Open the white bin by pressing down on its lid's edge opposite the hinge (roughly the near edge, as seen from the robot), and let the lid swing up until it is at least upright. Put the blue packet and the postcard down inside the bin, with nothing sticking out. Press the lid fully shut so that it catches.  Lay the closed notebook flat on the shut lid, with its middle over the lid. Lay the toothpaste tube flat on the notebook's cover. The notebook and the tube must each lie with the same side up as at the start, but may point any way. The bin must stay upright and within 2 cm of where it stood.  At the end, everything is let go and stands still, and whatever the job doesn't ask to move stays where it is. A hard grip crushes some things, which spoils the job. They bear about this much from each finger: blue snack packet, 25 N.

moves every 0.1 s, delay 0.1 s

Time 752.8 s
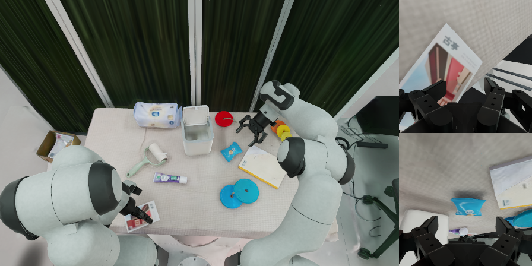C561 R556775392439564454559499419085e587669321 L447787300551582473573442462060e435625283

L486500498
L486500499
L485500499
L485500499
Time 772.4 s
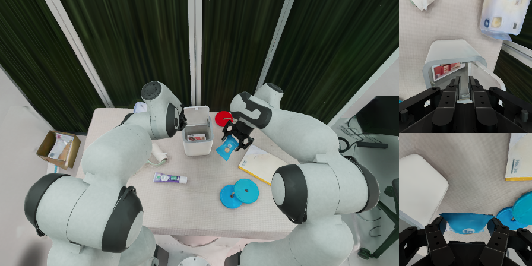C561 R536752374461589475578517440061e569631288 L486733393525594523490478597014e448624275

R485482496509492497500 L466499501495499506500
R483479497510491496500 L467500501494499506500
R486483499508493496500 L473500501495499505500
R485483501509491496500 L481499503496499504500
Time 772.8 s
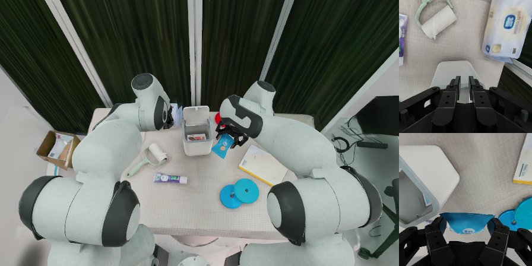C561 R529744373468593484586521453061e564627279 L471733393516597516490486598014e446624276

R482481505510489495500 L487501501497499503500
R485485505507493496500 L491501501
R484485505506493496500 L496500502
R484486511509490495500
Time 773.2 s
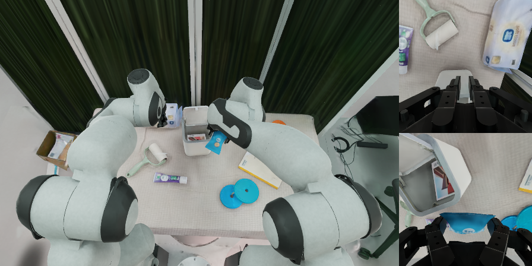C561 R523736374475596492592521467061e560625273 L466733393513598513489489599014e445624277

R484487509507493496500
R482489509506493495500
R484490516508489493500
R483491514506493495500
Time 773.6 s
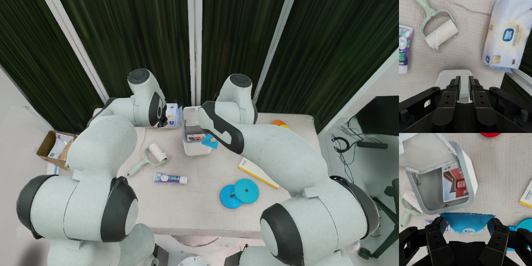C561 R516731379483598500597517482061e559625272 L466733393513598513489489599014e445624277

R481493513505493495500
R484494520508489493500
R483495517506493495500
R483499515505494495500
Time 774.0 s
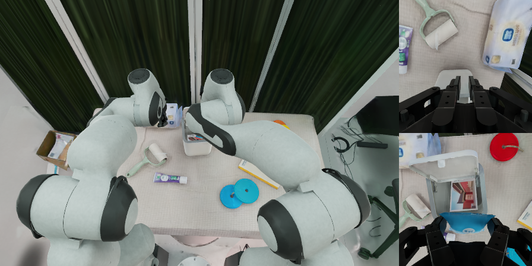C561 R508728385490599509599510497061e558626276 L466733393513598512489489599014e445624278

R485499522507490492500
R479510522507491493500
R484522514504494495500
R498531508502497498500
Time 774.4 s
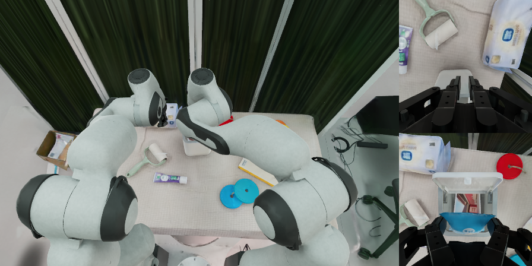C561 R501730392497599516599501510061e557629283 L466733393513598513489489599014e445624278

R500533504
R500525501
R499525500
R500527500
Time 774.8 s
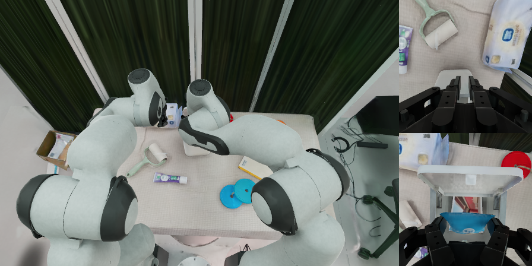C561 R501743393498599517599500512061e557632289 L466733393513598513489489599014e445624278

R500531497
R500528497
R501516498
R500510499
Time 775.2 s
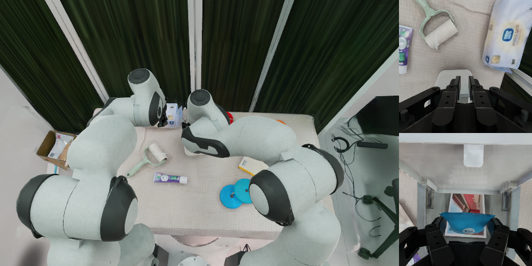C561 R501754391498599517599500512061e556634294 L466733393513598513489489599014e445624278

R499505501
R499502502
R500500502500501500510
R500500501500500500510
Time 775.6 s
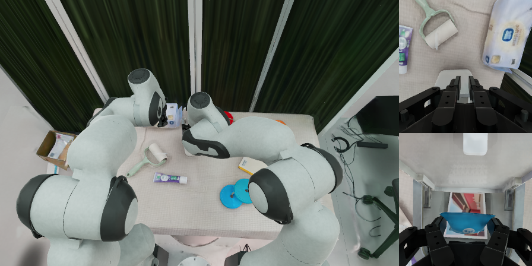C561 R501756391498599517599500511062e556635294 L466733393513598513489489599014e445624278

R500500501500500500508
hold
hold
hold
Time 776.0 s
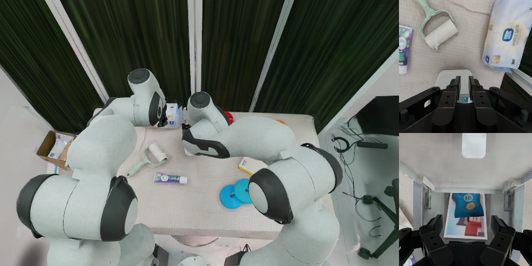C561 R501756391498598517599500511071e556635294 L466733393513598513489489599014e445624278

hold
hold
hold
hold
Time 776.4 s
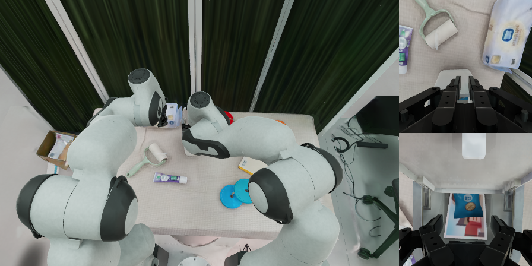C561 R501756391498599517599500511071e556635294 L466733393513598513489489599014e445624278

R500492500
R500484500
R500475499
R500476497
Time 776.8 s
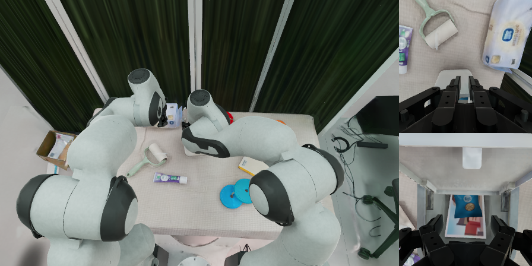C561 R501751392498598518599500511071e556634293 L466733393513598513489489599014e445624278

R500480498
R500486499
R500488499
R500492498
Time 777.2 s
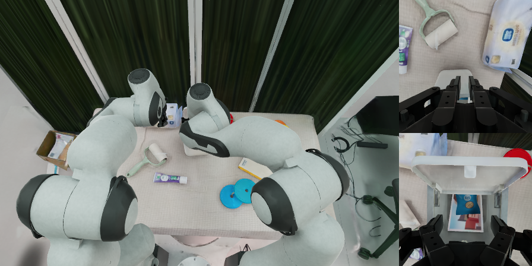C561 R501744392498598517599500511071e556632289 L466733393513598513489489599014e445624278

R500493498
R500493499
R500492499
R500492499
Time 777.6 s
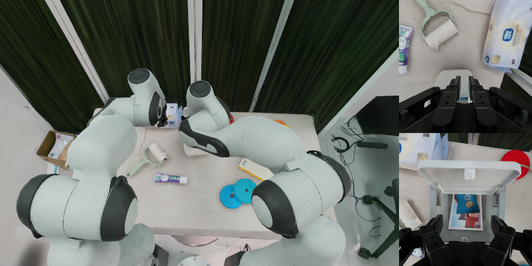C561 R501741392498598517599500511071e556631287 L466733393513598513489489599014e445624278

R499492499
R499494499
R500497499
hold
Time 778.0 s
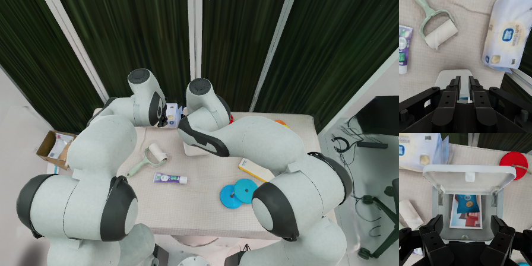C561 R501738392498598517599500511071e556630286 L466733393513598513489489599014e445624278

hold
hold
hold
hold
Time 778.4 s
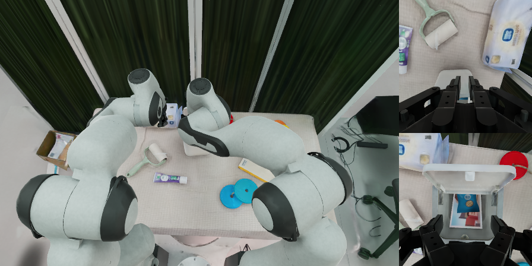C561 R501738391498599517599500511071e556630286 L466733393513598513489489599014e445624278

hold
R500491502498499499460 L496496500
R499483505495497499460 L493492500
R498473512492496499460 L484490499499500501500
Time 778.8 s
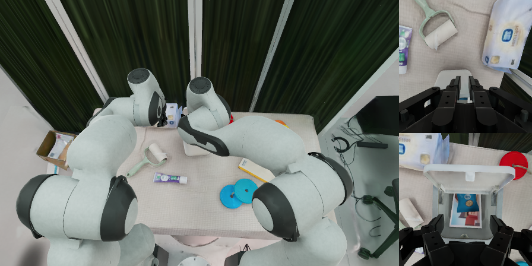C561 R501736392498599515599500512063e556630286 L466732394513598513489489599014e445624277

R497470516491495499460 L478491498498500501500
R498474516491495498460 L477494499498501501500
R496481522493493498462 L482497500
R494487530495490499472 L488499499499500501500
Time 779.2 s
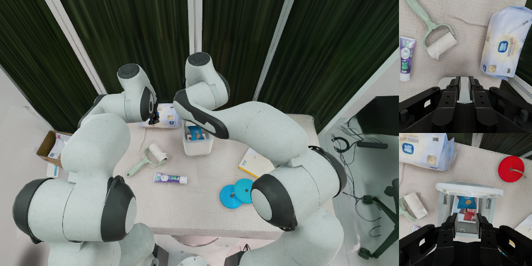C561 R500725398499600504598500520023e557634293 L457729394511599511489490599014e444624276

R495492532497491499482 L490500499
R497499532498491499491 L494500499
R496503532500489498500
R496506528500491499500
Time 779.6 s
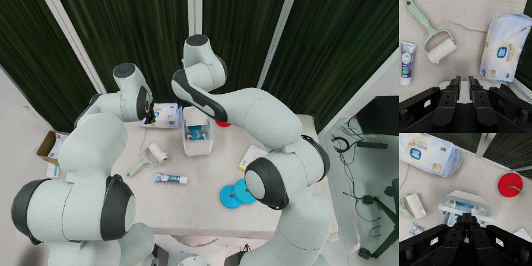C561 R499722410499600500594501535001e555643304 L454729394510599511489491599014e444624276

R499519518500491499500
R501528509500488499499
R500522505500493499499
R501516493500493500499
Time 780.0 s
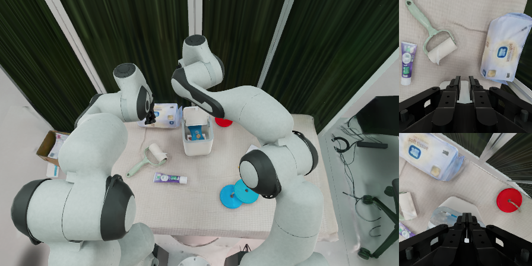C561 R498731417500600500587501549001e554649311 L454729394510599510489491599014e444624276

R504511479501489499499
R505511466501488499499
R505507464500490500499
R505501472500493500499
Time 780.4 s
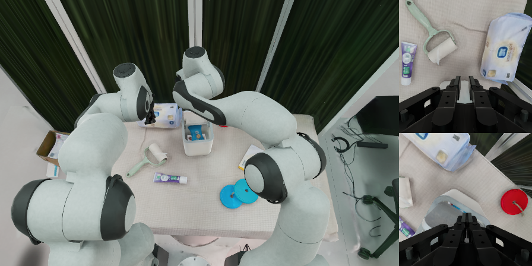C561 R499735407500600500579500562001e556644306 L454729394510599510489491599014e444624276

R505502473500491500499
R505507469500489500499
R505506472500492500499
R505510475501491500499
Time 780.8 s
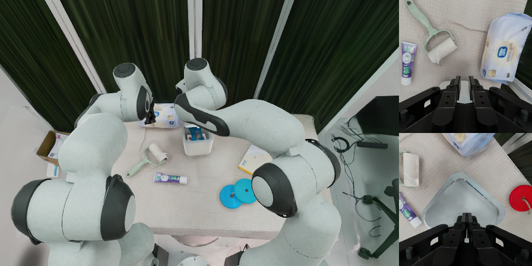C561 R501736395500600500569500572001e558637297 L454729394510599510489491599014e444624276

R503517474500488501499
R503518478500491501499
R503517485500494500499
R502517490500495500499
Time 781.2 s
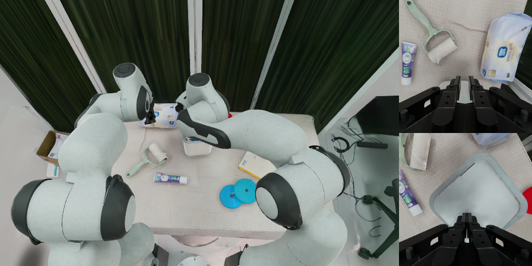C561 R502742386500600500558500581001e559633292 L454729394510599510489491599014e444624276

R501519493500497500499
R501516498
R501508501
R501506500
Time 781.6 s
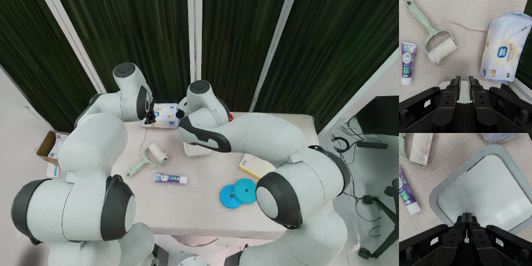C561 R502748383499600501555500584001e559633292 L454729394510599510489491599014e444624276

R501506499
R501506499
R501500499
R501495498
R501489498
R501486498
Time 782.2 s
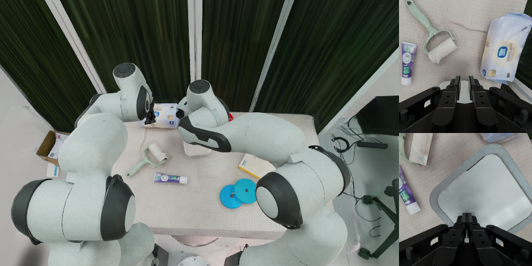C561 R502747383499600501555500583001e559633292 L454729394510599510489491599014e444623276

R500488499
R500492499
R500494500
R501493500
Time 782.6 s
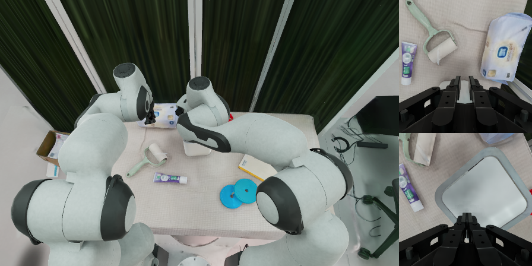C561 R502742383499600501555500583001e559632289 L454729394510599510489491599014e444623276

R501492500
R500492499
R500494499
R500497500
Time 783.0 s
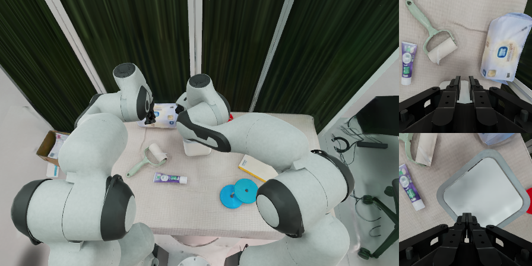C561 R502739383500600501555500583001e559631288 L454729394510599510489491599014e444623276

hold
hold
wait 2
R508503498500500500540 L503500500500503501486
R515506496500500500540 L507500500500507501486
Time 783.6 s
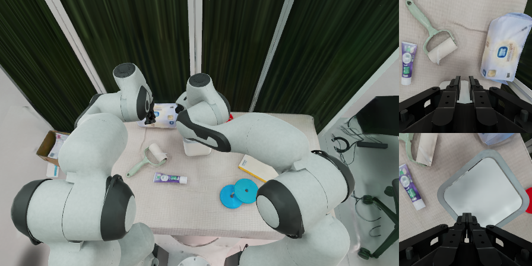C561 R502739383500600500555500583003e559630287 L454729394510599510490491599012e444623276

R526510493500500500540 L511500500500510502490
R531511491500500500540 L513499500501511502500
R531510491501500500540 L513500501501511501500
R530510491501500500540 L513500500501511501500
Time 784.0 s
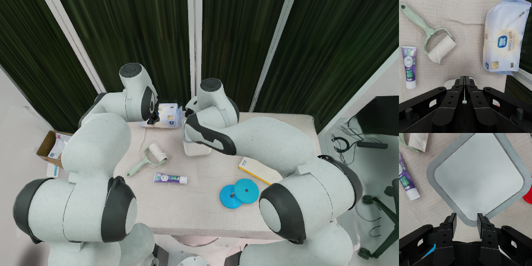C561 R513743380500600499555501583037e560629284 L459729393510599510506490599001e445624276

R530511490501500500540 L513501500500512501499
R532512491500500500534 L515501501500512502499
R520507495501500500525 L508500502500507501499
R518506495501500500515 L507500502501507501499
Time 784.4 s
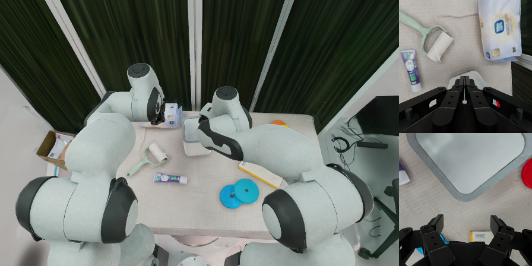C561 R526748376500600500555500583074e561627279 L464729393510599509522489597001e445624277

R524508492501500500506 L510501500501511501499
R536512490 L515501500501512502499
R522507495 L509501501500506501499
R517506495 L508501502500507501499
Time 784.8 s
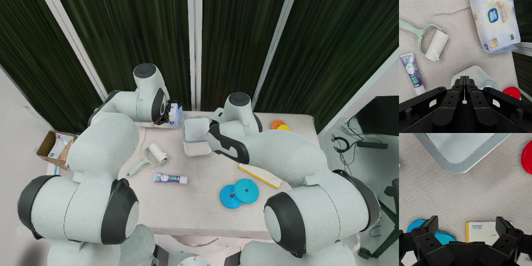C561 R536751373500600500555500583085e562626276 L469729392509599509536488593001e446624277

R523507492 L510501502500511501499
R536512490 L515501501500512501499
R522508495 L509500501500507501499
R517506495 L508501501500507501499
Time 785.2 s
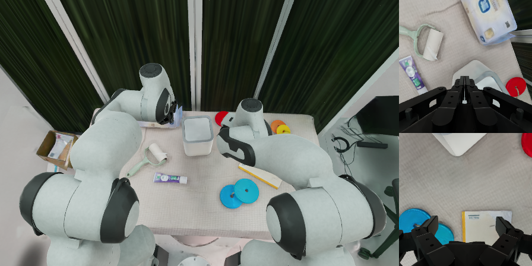C561 R547755370500600500555500583085e563625274 L473729392509599508549488586001e446624278

R522508493 L511501501501510502499
R535512490 L516501501501512502499
R522508494 L509501501500507501499
R517506495 L507501502500507500499
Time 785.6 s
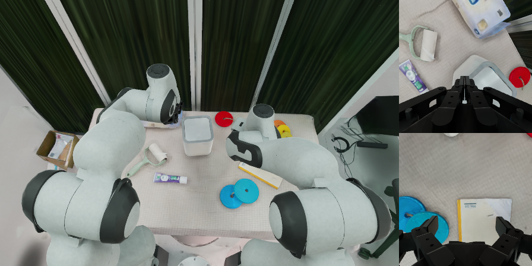C561 R557759367500600500555500583085e564625274 L478729392508599508561488579001e446624278

R523507493 L510502502500510501499
R536512490 L515501501501512502499
R522508494 L510501501500507501499
R517507496 L507501501500507501499
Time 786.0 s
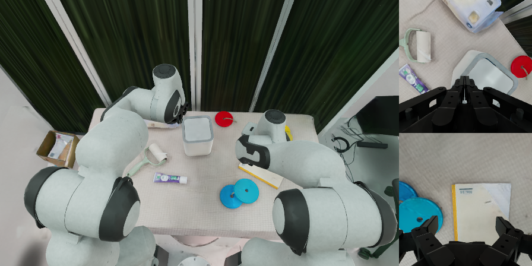C561 R568762364500600500555500583085e566625274 L483730392508599508571489569001e446624280

R522508494 L510502502500511501499
R536513491 L515502501500512501499
R522509495 L509501501500507501499
R517507496 L507501501500507501499
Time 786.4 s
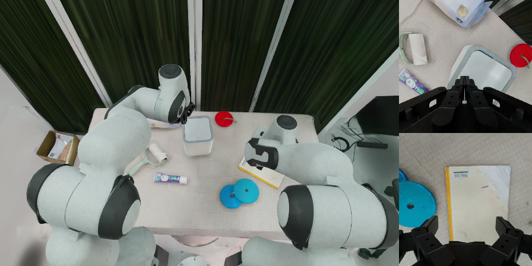C561 R578766361500600500555500583085e569625274 L487730391508599507581489558001e446625281

R523507494 L511502501500510501499
R537512490 L516503501500512501499
R523509494 L509502502500507501499
R517508496 L507502502500507501499
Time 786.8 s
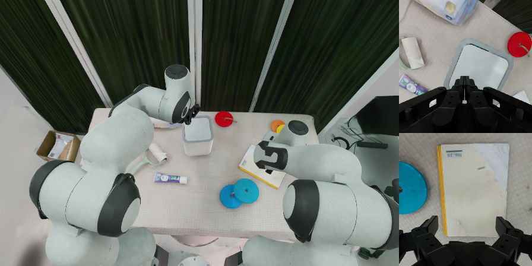C561 R588770358500600500555500583085e572626276 L492731391508599507588490546001e446625283

R523508494 L510502501501511502499
R536512490 L515503500501512501499
R523509494 L509502501500506501499
R517507497 L508502502500507501499
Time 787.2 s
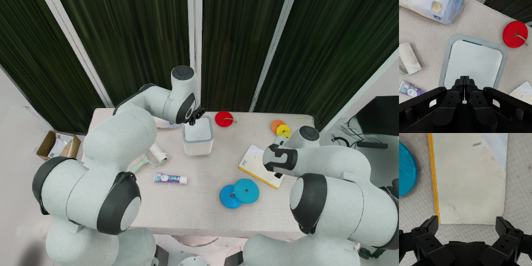C561 R598774354500600500555500583085e577627278 L496731391507600507594491533001e446626285

R523507495 L512503502500512502499
R534512491 L516504501500512501499
R528511493 L516505501500514501499
R517507497 L517506502501518502499
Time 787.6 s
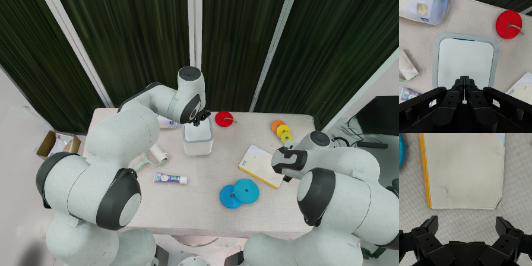C561 R609777351500600500555500583085e581629279 L501733390507600506598492517001e446627288

R508502499 L521507501501518502499
R504501499 L522507501500518502499
L520507502500518501499
L519507502500518502499
